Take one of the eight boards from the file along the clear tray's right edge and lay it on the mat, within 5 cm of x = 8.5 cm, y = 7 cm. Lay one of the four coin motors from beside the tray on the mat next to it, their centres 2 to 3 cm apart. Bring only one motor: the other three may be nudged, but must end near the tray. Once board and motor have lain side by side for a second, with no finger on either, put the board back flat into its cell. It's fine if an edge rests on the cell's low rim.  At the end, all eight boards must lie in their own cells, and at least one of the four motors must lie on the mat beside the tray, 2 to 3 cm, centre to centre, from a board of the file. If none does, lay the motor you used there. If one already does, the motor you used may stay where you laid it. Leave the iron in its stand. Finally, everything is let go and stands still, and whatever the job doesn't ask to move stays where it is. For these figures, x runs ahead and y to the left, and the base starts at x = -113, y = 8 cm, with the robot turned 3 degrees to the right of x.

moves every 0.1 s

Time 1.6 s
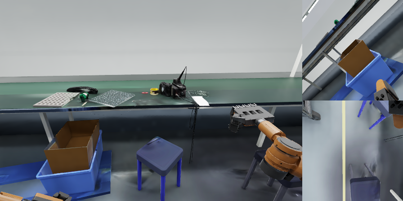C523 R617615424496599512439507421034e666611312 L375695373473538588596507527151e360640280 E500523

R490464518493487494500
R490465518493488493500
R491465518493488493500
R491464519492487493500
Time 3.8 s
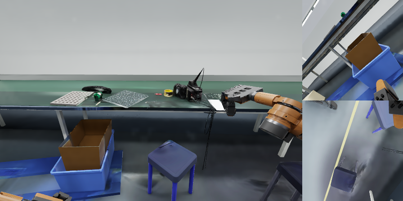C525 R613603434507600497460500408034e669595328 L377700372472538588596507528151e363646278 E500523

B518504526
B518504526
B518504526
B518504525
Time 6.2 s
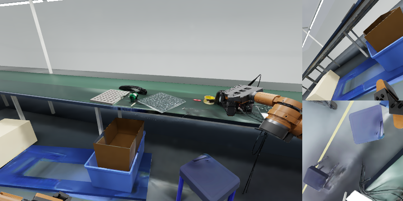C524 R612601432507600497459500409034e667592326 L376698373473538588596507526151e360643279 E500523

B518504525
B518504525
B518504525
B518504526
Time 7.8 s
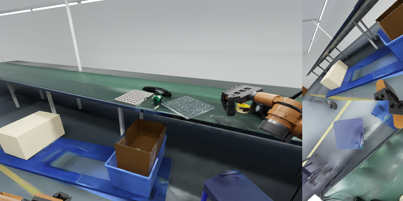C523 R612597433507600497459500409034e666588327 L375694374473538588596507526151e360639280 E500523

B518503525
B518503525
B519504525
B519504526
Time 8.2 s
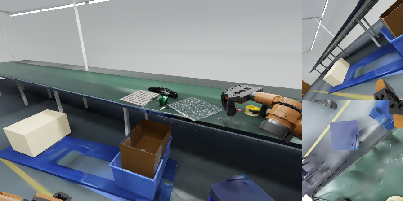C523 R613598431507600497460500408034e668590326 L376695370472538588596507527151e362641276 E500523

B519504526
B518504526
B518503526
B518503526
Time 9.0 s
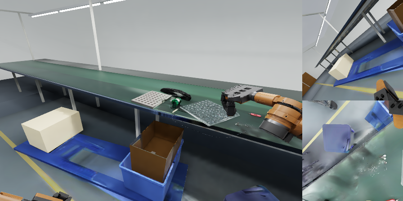C524 R612601432507600497459500409034e667592326 L375698373473538588596507526151e360644280 E500523

B506501510
B504501506
hold
hold
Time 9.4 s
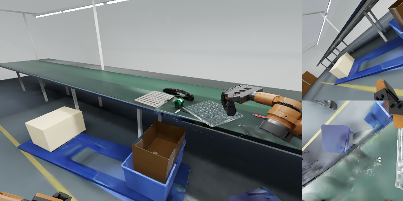C524 R612601432507600497459500409034e667592325 L376698373473538588596507526151e360644280 E500523

hold
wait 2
R500505504500499500500
R500510507499497501500
R501512508499497501500
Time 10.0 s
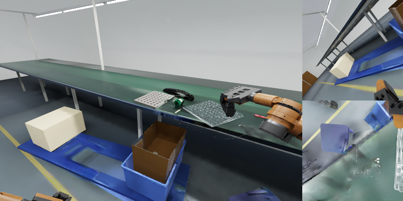C524 R612604434507600497461500408034e667593325 L376698373473538588596507526151e360644280 E500523

R501511508500498501500
R500510507499498501500
R500509507499498501500
R500509507e496506500
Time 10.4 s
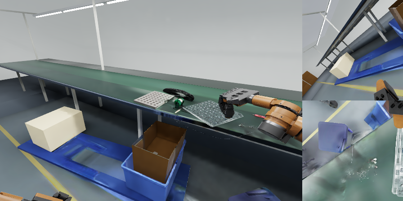C524 R613608437505600496464499407034e666594325 L376698373473538588596507526151e360644280 E500523

R501509506499498501500e496506500
R499508505
R500507505500499501500
R500507505500498501500
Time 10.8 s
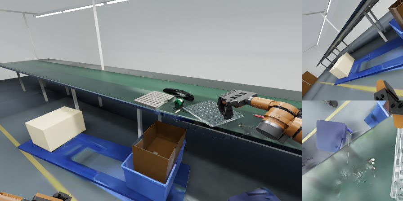C524 R612611439504600496467497406034e665596325 L376698373473538588596507526151e360644280 E500523

R500506504
R500505503
R500505503500499501500
R500504503e503494500
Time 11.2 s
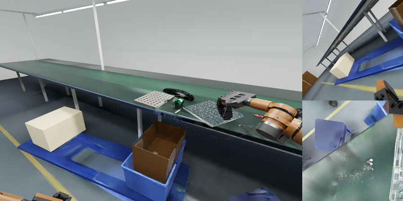C524 R612613441502600496468497405034e665596325 L376698373473538588596507526151e360644280 E500523

R501504503499499500500e503493501
R502504503
R500503503
R500503502500499501500
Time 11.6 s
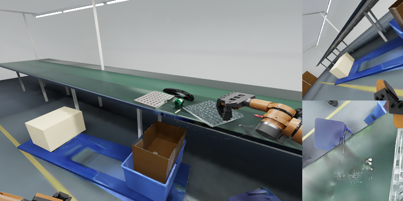C524 R612615442503600495469496405034e665594326 L376698373473538588596507526151e360644280 E500523

R500503502
R500503502
R500502502
R500502501
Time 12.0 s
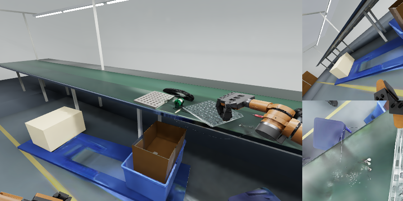C524 R613616443502600495470496405034e665594326 L376698373473538588596507526151e360644280 E500523

R500502501e503495500
R500502502500499501500e503494500
R502502502
R500502501
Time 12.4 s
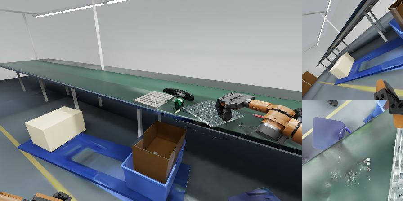C524 R613617443501600495471496404034e666593326 L376698373473538588596507526151e360644280 E500523

R500502501
R500502501
R500502502499499500500
R500502502
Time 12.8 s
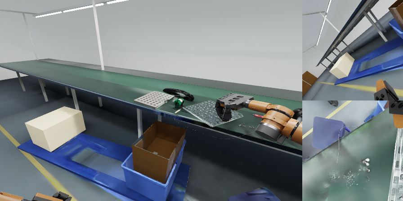C524 R612618444501600494471495404034e665593326 L376698373473538588596507526151e360644280 E500523

hold
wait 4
R500501500
R499502500
R499503500501500499500
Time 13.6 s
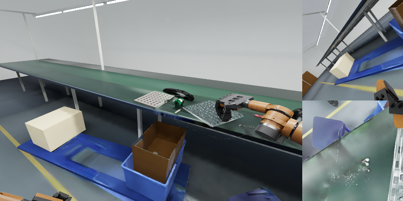C524 R612618444502600495471495404034e665593326 L376698373473538588596507526151e360644280 E500523

R500503501
R500502500
R499502500
R499502500
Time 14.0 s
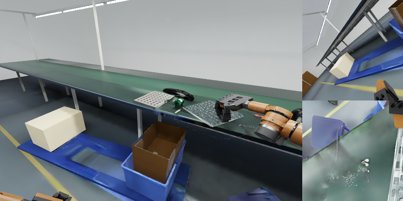C524 R612619444502600495472496404034e664594326 L376698373473538588596507526151e360644280 E500523

R500502500500500499500
R500502500
R499502500
hold
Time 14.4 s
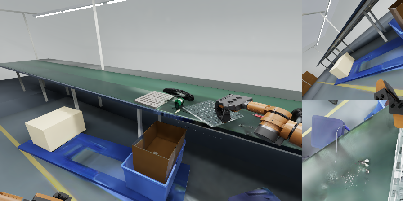C524 R612620444503600495472496404034e664594326 L376698373473538588596507526151e360644280 E500523

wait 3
R500501500
hold
R500501500
R500502500
R500500500
R500500500
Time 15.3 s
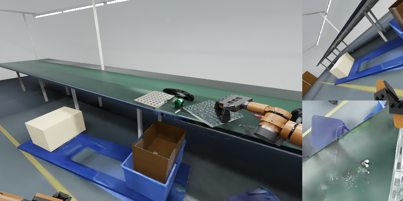C524 R612620444503600495471496404034e664595326 L376698373473538588596507526151e360644280 E500523

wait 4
R499500500
R499500499
R499501499
R498501499
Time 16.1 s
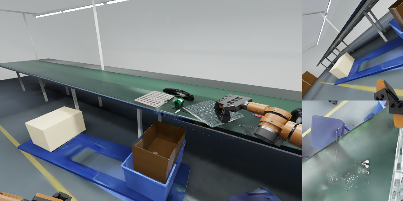C524 R612620444503600495471496404034e664595326 L376698373473538588596507526151e360644280 E500523

R498500499
R498500499
hold
R498500499
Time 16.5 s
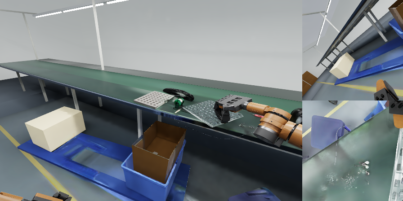C524 R611620444503600495471496404034e664595326 L376698373473538588596507526151e360644280 E500523

hold
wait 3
R499499500
R499498499
R498497499
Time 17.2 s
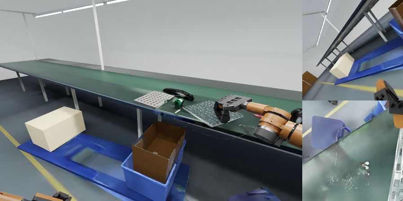C524 R611620444503600495471496404034e664595326 L376698373473538588596507526151e360644280 E500523

R498497499
R498497499
R499497499
R499498499
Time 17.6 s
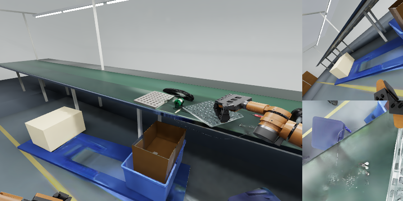C524 R610619443503600495471496404034e664595326 L376698373473538588596507526151e360644280 E500523

R498498500
R498498500
hold
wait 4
R499499499
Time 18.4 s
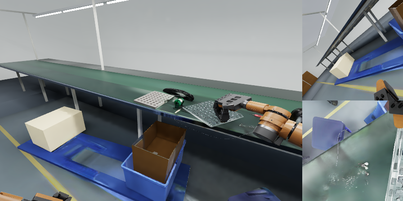C524 R610618443503600495471496404034e664595326 L376698373473538588596507526151e360644280 E500523

R499499499
R499498499
R498498499
R498498499
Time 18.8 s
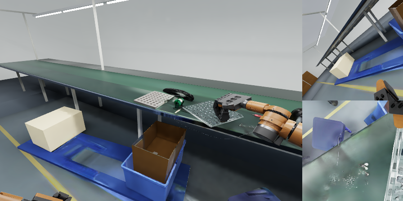C524 R609618443503600495471496404034e664594326 L376698373473538588596507526151e360644280 E500523

R498498499
R498498499
hold
hold
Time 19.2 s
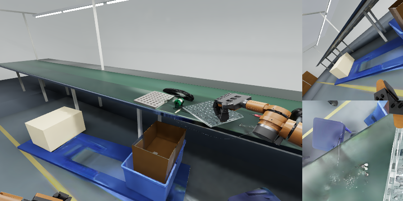C524 R609617443503600495471496404034e664594326 L376698373473538588596507526151e360644280 E500523

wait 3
R499499499
hold
R499499500
R498499499
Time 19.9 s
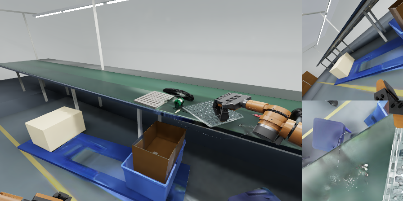C524 R608617442503600495471496404034e663594327 L376698373473538588596507526151e360644280 E500523

R497499499
R498499499
R499499499
R498499499
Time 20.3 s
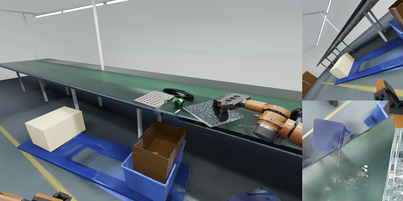C524 R607616442503600495472496404034e663594327 L376698373473538588596507526151e360644280 E500523

hold
hold
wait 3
R503501500500501500500
R505501501501502500500
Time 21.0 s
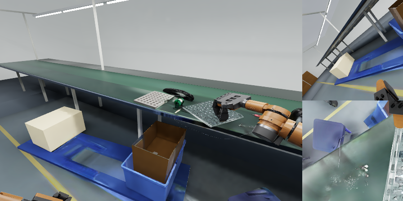C524 R608616442503600496470497405034e663595326 L376698373473538588596507526151e360644280 E500523

R505502501501503500500
R503502501
R502502501
R503503501
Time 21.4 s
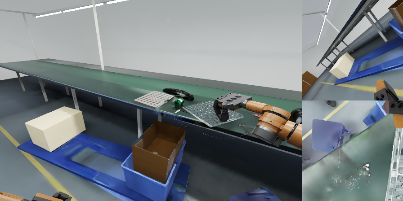C524 R609617443503600496468497405034e663596326 L376698373473538588596507526151e360644280 E500523

R503503501
R503502501
R503502501
R502502501
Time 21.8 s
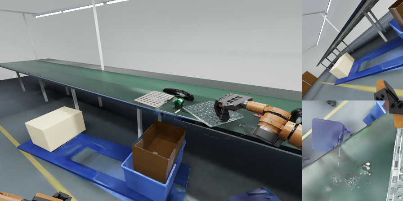C524 R610618443503600496468497405034e663596326 L376698373473538588596507526151e360644280 E500523

R501502500
R501502500
R500503500
R500503500
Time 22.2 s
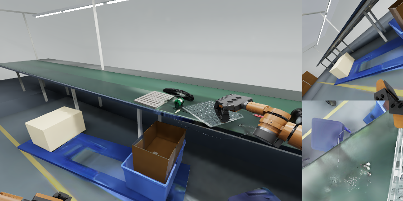C524 R611619443503600496468497405034e663597325 L376698373473538588596507526151e360644280 E500523

R501503500
R501502500
R500502500
R499502500
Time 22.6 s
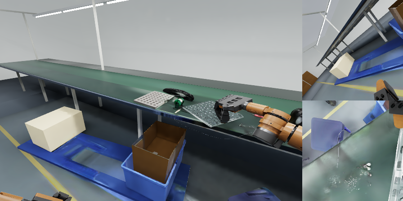C524 R611620443503600496468497405034e663597325 L376698373473538588596507526151e360644280 E500523

R500502500
R499502500
R499502499
hold
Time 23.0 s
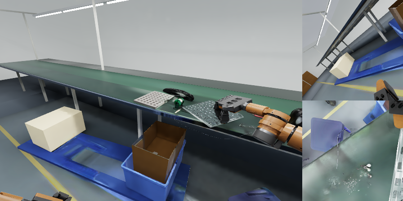C524 R610620443503600496468497405034e663598325 L376698373473538588596507526151e360644280 E500523

Re496503501
Re496503501
hold
hold
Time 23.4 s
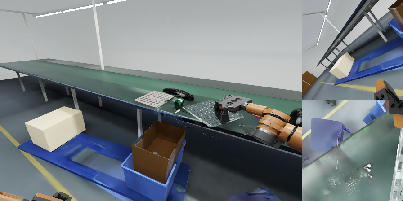C524 R610620443503600496468497405034e662599325 L376698373473538588596507526151e360644280 E500523

hold
hold
R499500499
R498500498
R498500498
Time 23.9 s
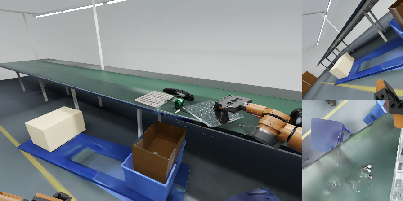C524 R610620442503600496468497405034e662599325 L376698373473538588596507526151e360644280 E500523

R497501499
R497499499
R498497499
R498495499
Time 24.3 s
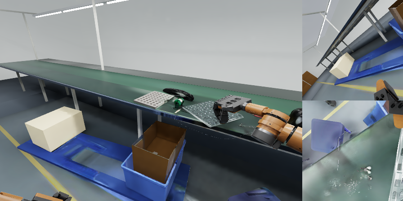C524 R609620442503600496468497405034e662599325 L376698373473538588596507526151e360644280 E500523

R498495499
R497495498
R497496498
R496497498
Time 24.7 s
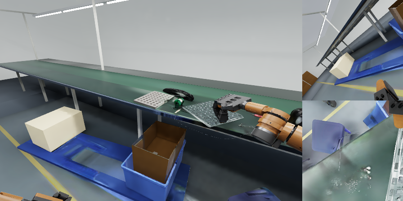C524 R608618441503600496468497405034e662598326 L376698373473538588596507526151e360644280 E500523

R496497498
R497498499
R497499499
R498499499
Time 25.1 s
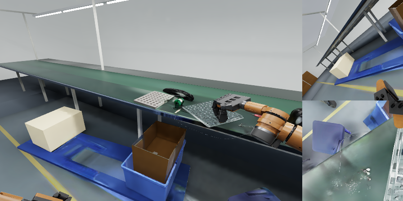C524 R606617441503600496468497405034e661598326 L376698373473538588596507526151e360644280 E500523

R498499499
R498499499
R498499499
R498500499
